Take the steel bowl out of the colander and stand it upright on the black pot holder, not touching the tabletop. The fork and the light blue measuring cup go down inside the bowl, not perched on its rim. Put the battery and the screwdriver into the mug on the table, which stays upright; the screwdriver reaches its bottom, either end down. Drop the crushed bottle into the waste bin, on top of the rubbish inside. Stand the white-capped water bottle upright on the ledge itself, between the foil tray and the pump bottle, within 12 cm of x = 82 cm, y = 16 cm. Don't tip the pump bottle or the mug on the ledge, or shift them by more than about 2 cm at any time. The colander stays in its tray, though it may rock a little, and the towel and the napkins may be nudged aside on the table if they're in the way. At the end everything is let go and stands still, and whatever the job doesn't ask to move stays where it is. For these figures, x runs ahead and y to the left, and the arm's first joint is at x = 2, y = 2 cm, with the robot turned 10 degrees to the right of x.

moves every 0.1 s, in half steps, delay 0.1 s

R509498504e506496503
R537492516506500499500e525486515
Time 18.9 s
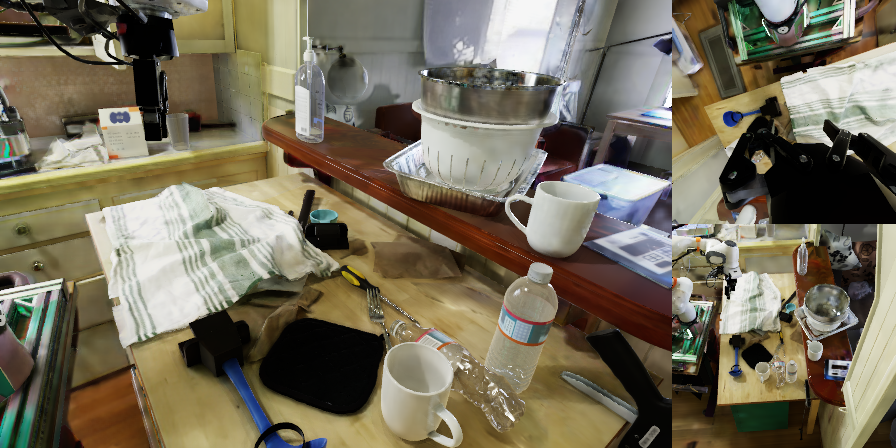C526 R437544391501598478470521593087e338467339

R581482531512500497500e553472531
R639472544523500496500e592458550
R698468546527500496500e634446567
R755472536533502492500e675444578
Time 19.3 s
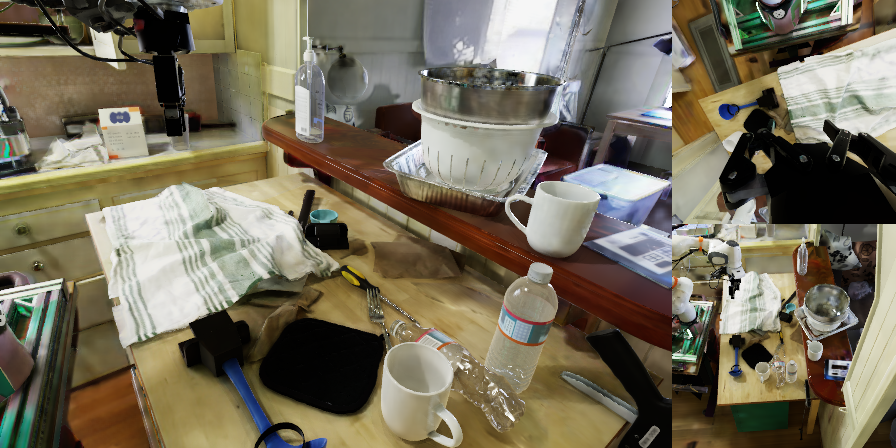C526 R447542395505599484471516594087e343464342

R701484524524502498500e647458562
R731494506525506495500e673468559
R766502483524508490500e694484551
R713498484520506491500e652492538
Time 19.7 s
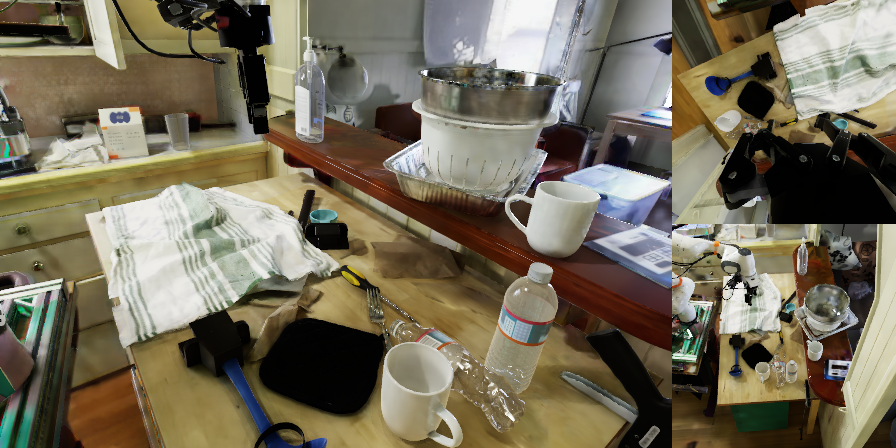C526 R479540397510599497474506596087e363459350

R749512450520508486500e676506532
R772528415517512481500e693524521
R716522429513508483500e651524513
R731538395510510482500e665540505
